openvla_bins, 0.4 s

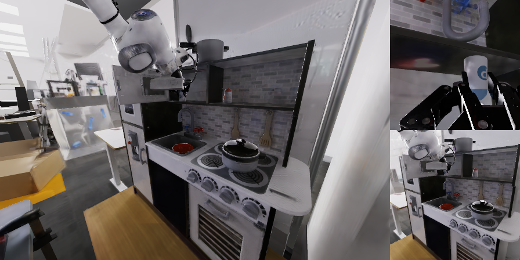R -67 -185 644, 21 38 90, -96 -8 26, 31. Camera 324, -1 -96 -29

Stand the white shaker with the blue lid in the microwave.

128 130 133 127 128 128 1
